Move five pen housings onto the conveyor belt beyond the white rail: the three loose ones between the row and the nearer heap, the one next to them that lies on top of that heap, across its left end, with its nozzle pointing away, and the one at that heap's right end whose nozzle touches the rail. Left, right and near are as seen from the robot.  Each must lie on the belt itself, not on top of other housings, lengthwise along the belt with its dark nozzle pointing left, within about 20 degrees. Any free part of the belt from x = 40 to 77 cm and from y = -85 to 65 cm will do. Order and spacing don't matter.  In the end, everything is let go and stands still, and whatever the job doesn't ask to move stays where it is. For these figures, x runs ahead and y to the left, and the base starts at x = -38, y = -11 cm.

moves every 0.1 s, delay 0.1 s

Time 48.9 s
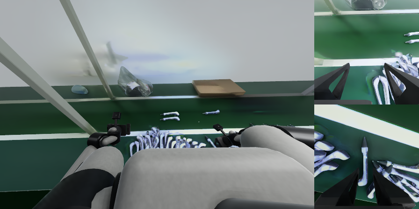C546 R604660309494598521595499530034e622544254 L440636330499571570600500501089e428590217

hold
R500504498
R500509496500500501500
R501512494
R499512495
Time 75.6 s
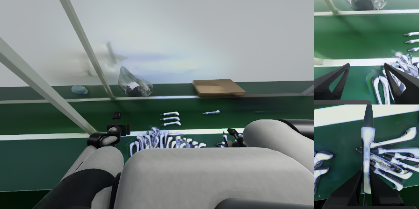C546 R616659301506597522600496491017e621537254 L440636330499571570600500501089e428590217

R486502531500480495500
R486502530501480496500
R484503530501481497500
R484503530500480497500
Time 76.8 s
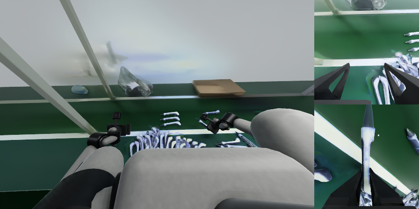C546 R601660339503596527570478568017e616565259 L440636330499571570600500501089e428590217

R485495539502479496500
R485495538502479496500
R485495539502480496500
R485498538502480496500
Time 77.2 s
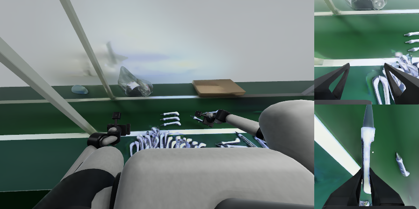C546 R596660352501596530546473585017e611567266 L440636330499571570600500501089e428590217

R484500537501479496500
R485506534501479496500
R487510532501480497500
R490508519500488498500
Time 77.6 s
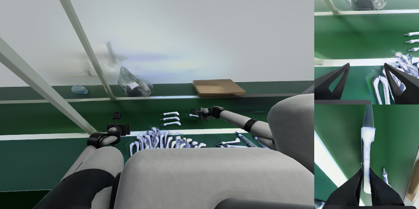C546 R592662367498595532515469594017e605570275 L440636330499571570600500501089e428590217

R491510513500492499500
R494511513501491499500
R496514512500492499500
R496508508500495499500
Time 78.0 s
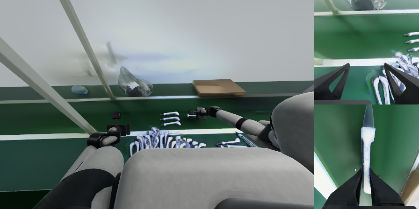C546 R590668371497595531505469595017e599573280 L440636330499571570600500501089e428590217

R495505507
R496505506
R498506505
R498507504
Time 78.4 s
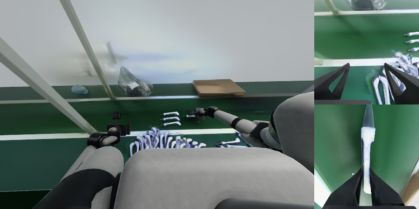C546 R589670373497595530503470595017e596575282 L440636330499571570600500501089e428590217

R498503504
R498502504
R498503505
R498505505
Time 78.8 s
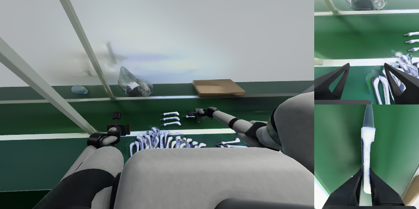C546 R589672373497595530503470595017e594576283 L440636330499571570600500501089e428590217

R498502504501499500519
R498499503501499500519
R499497503501499500515
R499498502
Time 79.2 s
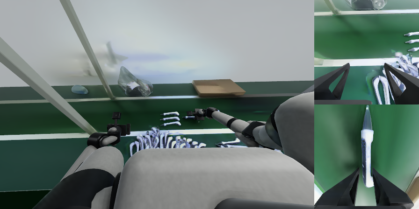C546 R589673374496595530503470595033e592576284 L440636330499571570600500501089e428590217

R499499502
R499499502
hold
hold
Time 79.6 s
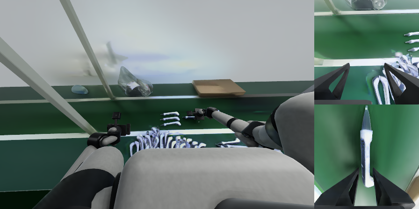C546 R589673374496595531503470595034e593576284 L440636330499571570600500501089e428590217

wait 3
R500492498
R500486495
R504476489500504500500
R512472483498507500500
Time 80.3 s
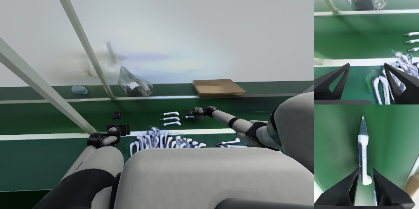C546 R587669375496594533503467594034e596574282 L440636330499571570600500501089e428590217

R521475477497510501500
R529483472497512501500
R532487472497512501500
R531497470497512501500
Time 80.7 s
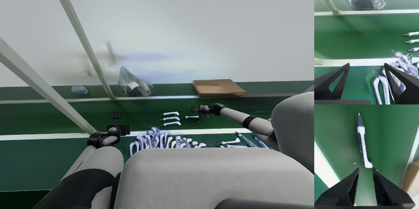C546 R594658369498594533516468593034e605567276 L440636330499571570600500501089e428590217

R532502471498512502500
R533504471498513502500
R536503472497513502500
R534501474498512502500
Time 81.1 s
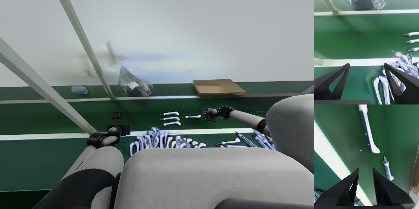C546 R608657359500595531533471590034e612562269 L440636330499571570600500501089e428590217

R533502474498512502500
R533503473497513502505
R533503472497513502505
R533501473498512501500
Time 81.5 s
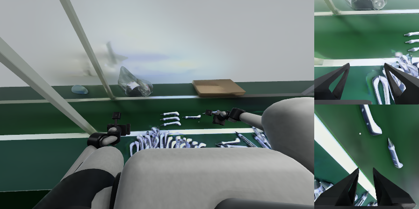C546 R618657352502595530547473584036e615559265 L440636330499571570600500501089e428590217

R534502473498512501500
R532502473498512502500
R532502473498513502500
R534502473498513502505
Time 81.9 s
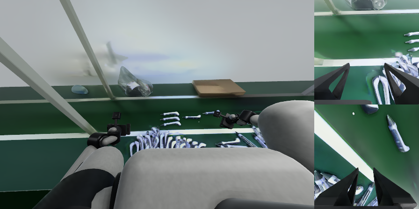C546 R630657344504596529560475576037e617555262 L440636330499571570600500501089e428590217

R534502473498512502505
R533501474498512502500
R533501474498512502500
R532501474498512502500
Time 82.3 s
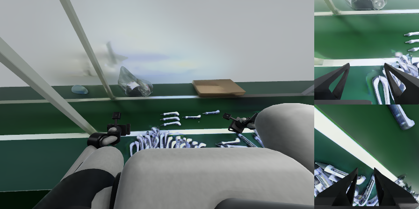C546 R645657334506596526574478563040e619552259 L440636330499571570600500501089e428590217

R532501474498512502500
R532503474498513502500
R531504474498512503500
R527504475498511503500
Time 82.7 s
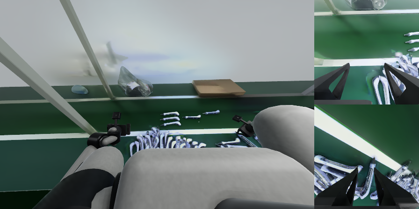C546 R657657327508597525583479552040e620551258 L440636330499571570600500501089e428590217

R516504481498507503500
R511504486499505503500
R511505487499505503500
R512506485498505502500
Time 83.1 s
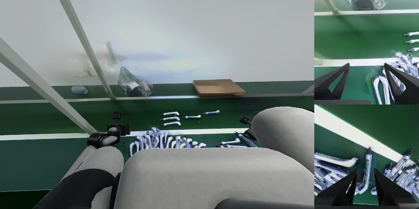C546 R665657322509597523588481544040e620552258 L440636330499571570600500501089e428590217

R506507487498504503500
R503507490499503503500
R503505491499503502500
R503505491499502502500
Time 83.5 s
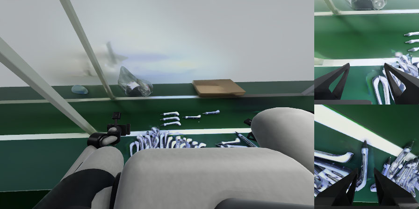C546 R670658318510597522590481539040e619553258 L440636330499571570600500501089e428590217

R501505492499502503500
R502505491499502503500
R502505492499502502500
R500504494
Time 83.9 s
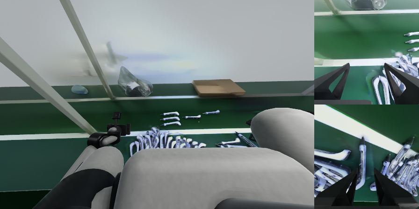C546 R672659317510597522591482537040e619554258 L440636330499571570600500501089e428590217

R496504495
R496503496
R497503496
R497503496
R496503496
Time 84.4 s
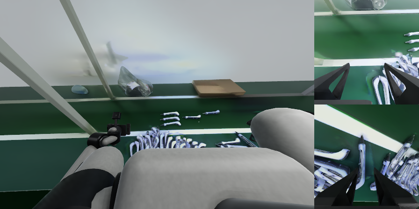C546 R673659316510597522591482536040e619555258 L440636330499571570600500501089e428590217

R497502497
R498501498
hold
hold
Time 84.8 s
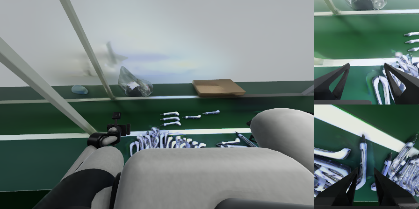C546 R672660316509597522592483537040e619555258 L440636330499571570600500501089e428590217

R498504501499501501500
R496508503
R495512505499502500500
R495512506500502500500
R498509507
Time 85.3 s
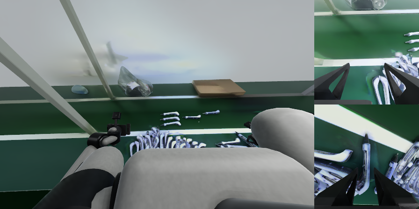C546 R670665316508598520593486535040e618559258 L440636330499571570600500501089e428590217

R500508507500501500500
R501508505
R500508506
R501508505
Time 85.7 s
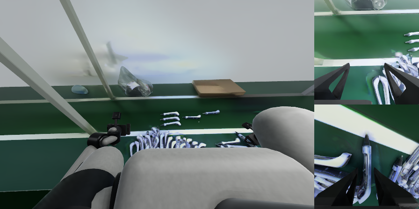C546 R670669316508598519593486533040e616565260 L440636330499571570600500501089e428590217

R501507505
R500505506
R500504506
R501501505501500500495
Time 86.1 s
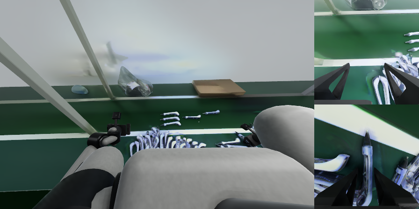C546 R670673316508598519593486533040e613569262 L440636330499571570600500501089e428590217

R500498505501500500495
R501496505501500499495
R502496505501499499492
R502496504501499499495
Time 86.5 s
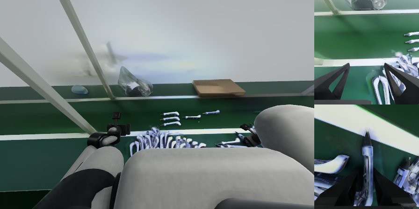C546 R670674317507598519594487533033e612570263 L440636330499571570600500501089e428590217

R502496504501500499492
R502497503500500499492
R501498502500500499492
R500498502500500500492
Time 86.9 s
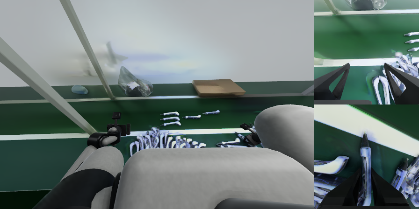C546 R670673318508598520593486533024e612570263 L440636330499571570600500501089e428590217

R501500499500500500492
R501499499500500500495
R500499499500500500495
R499494499500500500506
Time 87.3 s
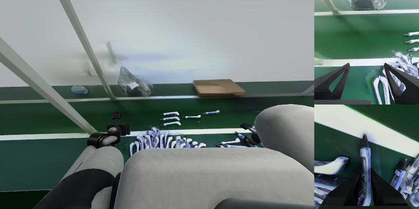C546 R671673318508598520593486533023e613569263 L440636330499571570600500501089e428590217

R498488499
R499480499
R499477495
R492472502
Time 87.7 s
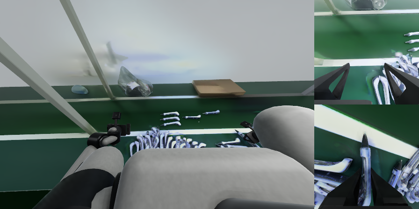C546 R668668320507597522593486533023e616564261 L440636330499571570600500501089e428590217

R487468507
R492479506
R502489502
R505497497
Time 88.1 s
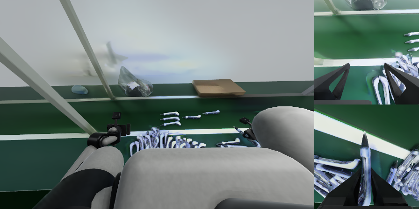C546 R663660322507598521593487534023e619554259 L440636330499571570600500501089e428590217

R503498497
R502499498
R502499498
R501499499
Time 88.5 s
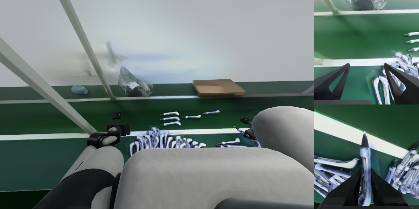C546 R664659322507598521593486534023e619554258 L440636330499571570600500501089e428590217

R501499499
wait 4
R487499507501494500500
R473499513501487501500
R470500515501486502500
R471500514501487501500
R468499515502485501500
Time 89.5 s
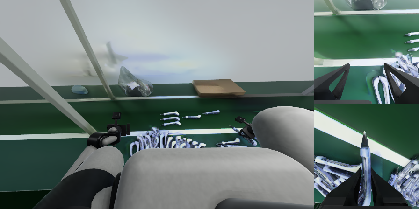C546 R655660325504597522588486546023e619552258 L440636330499571570600500501089e428590217

R470497516502486502500
R472496516502486501500
R471496517502485501500
R468498515502486502500
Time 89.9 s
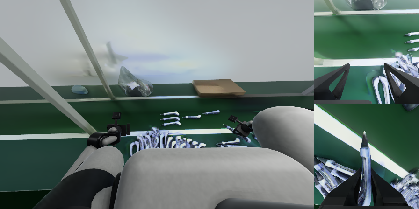C546 R646659330500597525579485559023e619552258 L440636330499571570600500501089e428590217

R468498515501486502500
R465499516501484502500
R466499516502486503500
R466499516502486503500
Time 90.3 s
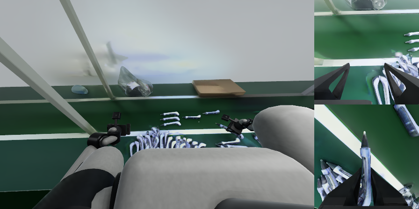C546 R633658336493596527565484574023e619552259 L440636330499571570600500501089e428590217

R465500515501485502500
R466499515501486502500
R464498516501486503500
R464498516501484502500
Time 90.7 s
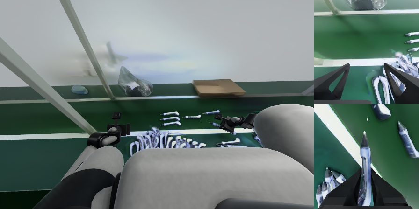C546 R624659340488596526554484583023e618555260 L440636330499571570600500501089e428590217

R466498515502486502500
R464498515502486503500
R464499515501484502500
R467498514501486502500
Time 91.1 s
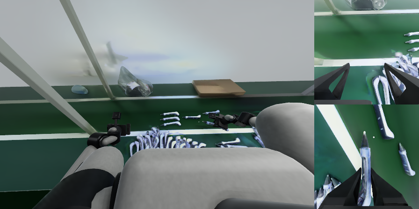C546 R612659345482595525537483591023e617558261 L440636330499571570600500501089e428590217

R467498515501486502500
R465499515501485502500
R468498514501487502500
R466499515501486502500
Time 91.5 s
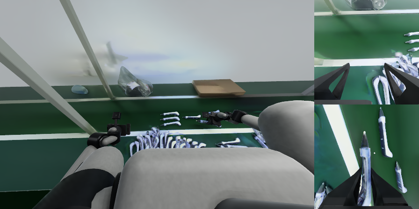C546 R600658351476594523521482596023e614562264 L440636330499571570600500501089e428590217

R466501515501484501500
R469501514501487501500
R469506514501486502500
R474512514501486501500
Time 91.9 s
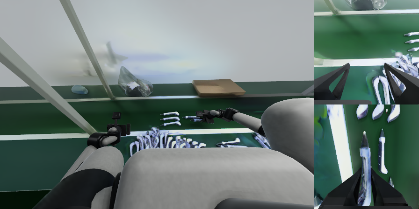C546 R588660356470593520501480598023e609568269 L440636330499571570600500501089e428590217

R477512511500489502500
R482510511501492502500
R490509511501494500500
R492511508500495500500
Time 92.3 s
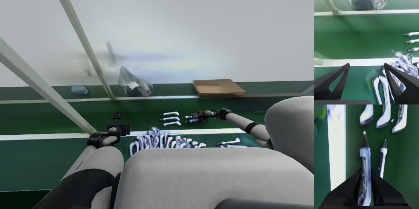C546 R583666360467593517491479597023e604574274 L440636330499571570600500501089e428590217

R490505505500496501500
R494503504
R496504504
R497505504
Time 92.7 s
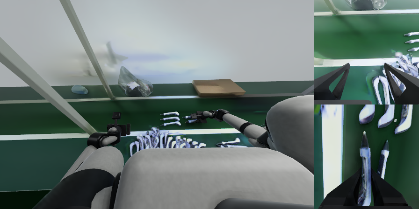C546 R581669361466593516489479597023e600576276 L440636330499571570600500501089e428590217

R495504503
R496503504
R497503505
R497503505
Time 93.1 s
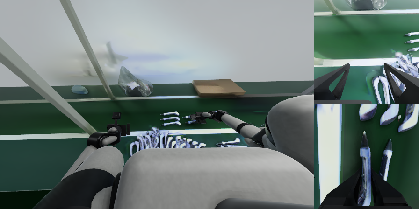C546 R581672361466593515489480597023e598578278 L440636330499571570600500501089e428590217

R495500505501499500514
R496497505501499500514
R497496504501499500511
R497497503
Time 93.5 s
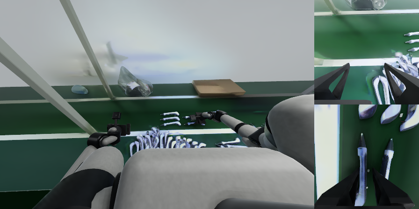C546 R581674361466593515489480597034e597578279 L440636330499571570600500501089e428590217

R498497503
R498498502
R498497503
R499498502
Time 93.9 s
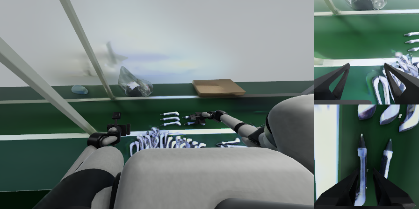C546 R581673361466593516488479597034e596578279 L440636330499571570600500501089e428590217

R499498501
hold
hold
hold
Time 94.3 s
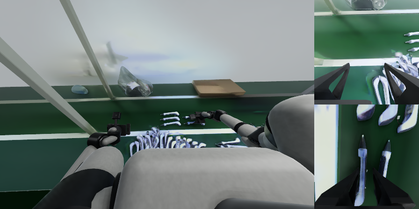C546 R580673362466593516488479597034e596578279 L440636330499571570600500501089e428590217

R501494498
R501488497
R502480493
R504477488
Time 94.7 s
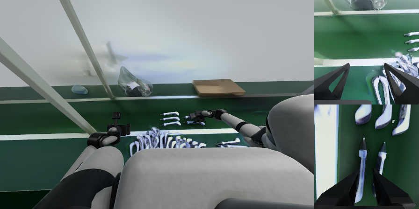C546 R580667363465592518488477596034e601575277 L440636330499571570600500501089e428590217

R505469481499500499516
R505465474498500499516
R505463468498500499525
R507462467499501499518
